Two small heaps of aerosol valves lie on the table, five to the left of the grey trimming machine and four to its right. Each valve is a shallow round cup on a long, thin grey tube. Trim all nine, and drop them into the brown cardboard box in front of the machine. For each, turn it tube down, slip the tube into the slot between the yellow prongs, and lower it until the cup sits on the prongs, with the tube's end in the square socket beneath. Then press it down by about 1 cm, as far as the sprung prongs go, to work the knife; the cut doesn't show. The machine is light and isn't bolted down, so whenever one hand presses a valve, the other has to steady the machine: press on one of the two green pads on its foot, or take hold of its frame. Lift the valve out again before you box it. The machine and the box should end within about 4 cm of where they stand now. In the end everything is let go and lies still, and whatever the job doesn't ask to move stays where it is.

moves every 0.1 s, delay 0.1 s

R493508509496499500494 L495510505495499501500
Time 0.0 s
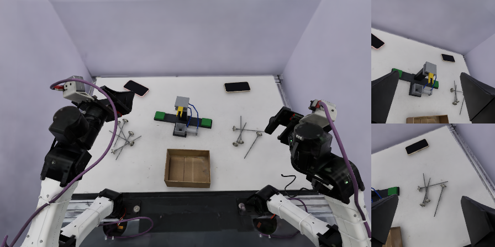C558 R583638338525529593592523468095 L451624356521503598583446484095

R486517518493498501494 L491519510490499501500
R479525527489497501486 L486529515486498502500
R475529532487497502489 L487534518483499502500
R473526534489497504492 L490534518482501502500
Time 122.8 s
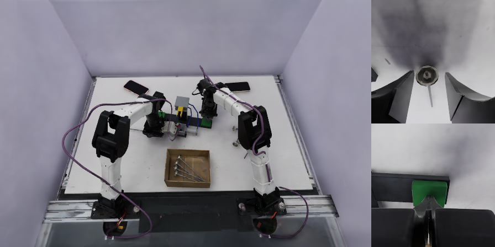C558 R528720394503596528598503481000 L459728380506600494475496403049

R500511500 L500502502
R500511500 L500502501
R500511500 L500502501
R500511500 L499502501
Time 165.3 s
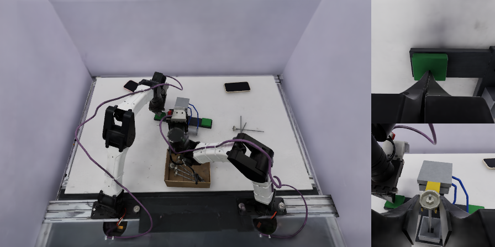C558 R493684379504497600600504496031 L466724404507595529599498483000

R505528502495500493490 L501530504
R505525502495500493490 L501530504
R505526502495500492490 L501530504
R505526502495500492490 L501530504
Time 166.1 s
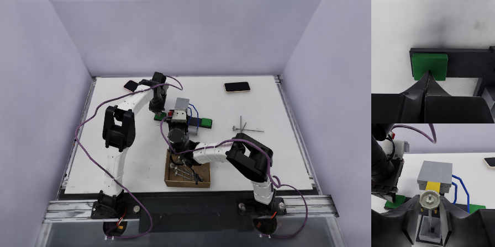C558 R493685379504497600600505496031 L466724404507595529599498483000

R503492507499501499490 L501530504
R504500506499501498490 L501530504
R504503504 L501530504
R503508503498500497490 L501530504
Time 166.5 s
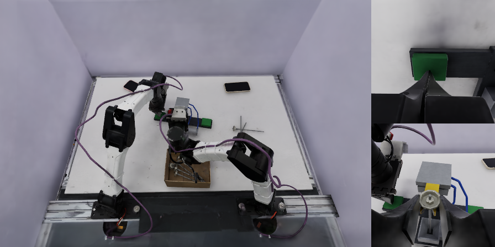C558 R494685380505498600600504495031 L466724404507595529599498483000

R503512503498500496490 L501530504
R503515503497500495490 L501530504
R504518503497500495490 L501530504
R504521503497500494490 L501530504
R504522502496500494490 L501530504
R504524502496500493490 L501530504
R504526502495500492490 L501530504
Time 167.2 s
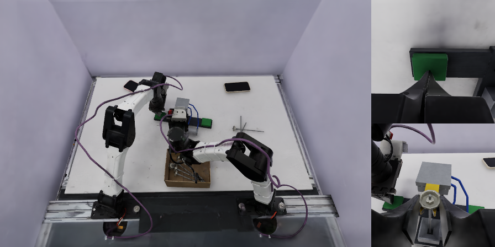C558 R494685381505498600600504495031 L466724404507595529599498483000

R504526502495500492490 L501530504
R504525502495500492490 L501530504
R504526502495500492490 L501530504
R504526501495500492490 L501530504
R504525501495500492490 L501530504
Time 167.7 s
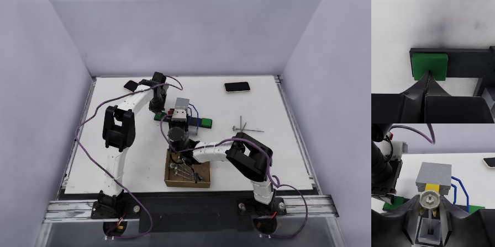C558 R494685381505497600600505495031 L466724404507595529599498483000

R504525501495500491490 L501530504
R504526501495500491490 L501530504
R504526501495500491490 L501530504
R504502501497500495490 L501530504
R504478501499500499490 L501530504
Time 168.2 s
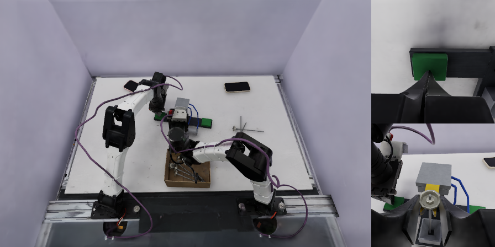C558 R494685381505497600600506495031 L466724404507595529599498483000

R501460499 L501530504
R498442497 L501530504
R499444493496497498490 L501530504
R501453487494494498490 L501530504
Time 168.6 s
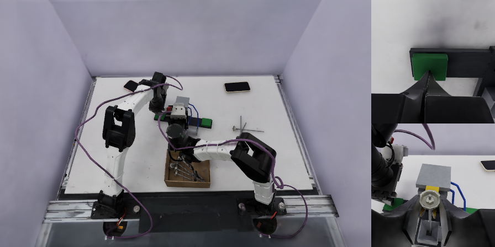C558 R493680381505499600600501495031 L466724404507595529599498483000

R504459478489490497490 L501530504
R504461473485486496490 L501530504
R508460469483486493490 L501530504
R510462466481485493490 L501530504
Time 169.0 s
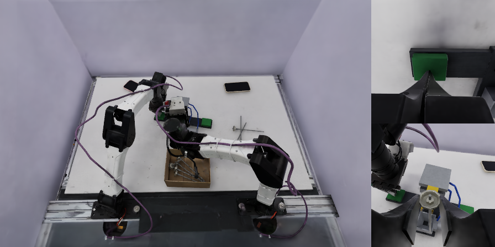C558 R494673376497511599600494504031 L466724404507595529599498483000

R506467462480483493490 L501530504
R504474460478482492490 L501530504
R502479455478481491490 L501530504
R502481452478481492490 L501530504
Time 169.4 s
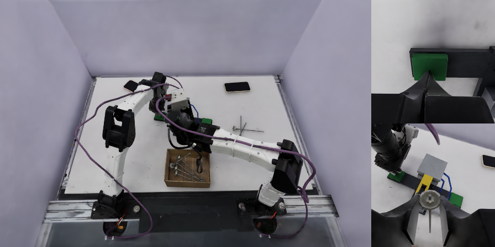C558 R497666368487530594597486518031 L466724404507595529599498483000

R501486449478481492490 L501530504
R500488448478481493490 L501530504
R496496452478482494490 L501530504
R492506455478482494490 L501530504
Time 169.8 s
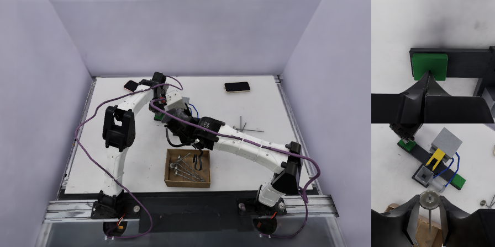C558 R497665356477552582590480538031 L466724404507595529599498483000

R488520461478482493490 L501530504
R484530466478482492490 L501530504
R483535471478482492490 L501530504
R481533474479482494490 L501530504
